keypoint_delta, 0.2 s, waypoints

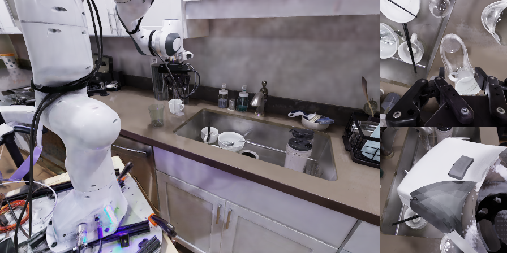R -66 305 961, 4 98 19, -99 0 17, 53. Camera 486, 0 47 88, 100 1 0

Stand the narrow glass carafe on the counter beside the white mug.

R461496526459500509537500495
